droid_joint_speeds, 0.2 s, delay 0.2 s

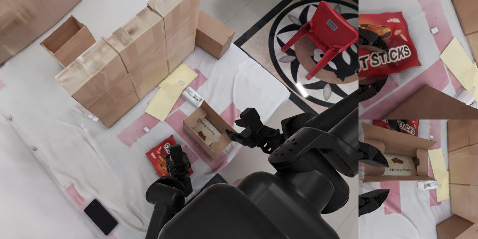R joints -17 -105 97 -146 -68 -20 -43, 183 -333 216, 57 0 -82, 0 -100 0, 46. L joints -7 12 -59 -98 44 48 47, 278 -99 40, 47 -26 -84, -50 -86 -2, 49. Camera 170 -21 1101, 20 -19 -96, -68 -73 0

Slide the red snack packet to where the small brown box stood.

[0.00, 0.00, 0.00, 0.00, 0.00, 0.00, 0.00, 0.50, -0.06, 0.21, 0.00, -0.59, 0.15, 0.08, 0.23, 0.50]
